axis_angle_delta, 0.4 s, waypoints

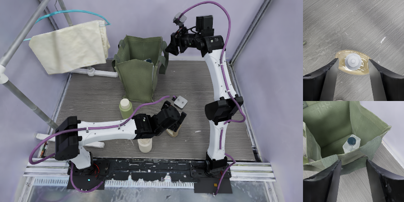R 506 -90 349, 51 78 -37, 83 -55 -2, 46. L 206 -116 188, 67 -55 -50, -64 -77 0, 56. Camera -146 -9 909, 52 0 -86, 2 -100 0

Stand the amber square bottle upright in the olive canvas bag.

right position: 0.0 0.0 0.0; gripper: 4.6
left position: 0.0 -0.1 -0.6; rotation: 0.61 0.19 -0.77 1.3; gripper: 5.6
